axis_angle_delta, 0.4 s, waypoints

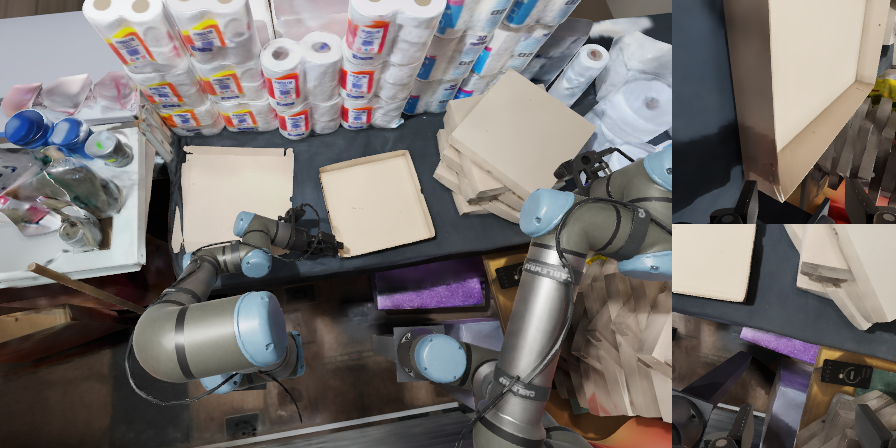R 298 -500 600, 8 3 -100, 34 -94 0, 70. L 328 -27 240, -14 -85 -50, 12 -52 85, 60. Camera 78 3 1381, 28 -3 -96, -5 -100 2

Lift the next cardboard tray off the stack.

right position: 0.0 0.0 0.0; gripper: 7.0
left position: 2.2 -0.2 8.2; rotation: 0.09 -0.98 -0.15 20.6; gripper: 6.0
